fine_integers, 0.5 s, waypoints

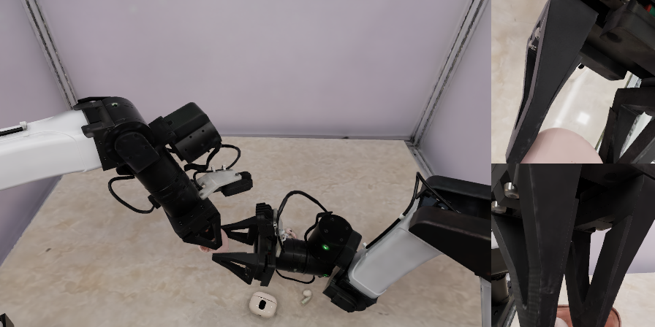R 174 44 190, 4 99 16, 100 -4 -1, 49. L 170 59 214, -6 -43 -90, -84 -47 29, 22. Camera -146 -6 657, 75 2 -66, 3 -100 0
17449,4402,18965,-11204,-10614,-13053,4928,16951,5944,21414,23723,-13075,2186,2178

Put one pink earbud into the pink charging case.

17299,4490,19117,-11142,-10543,-13107,3812,16589,8594,24668,23782,-13066,1982,2116
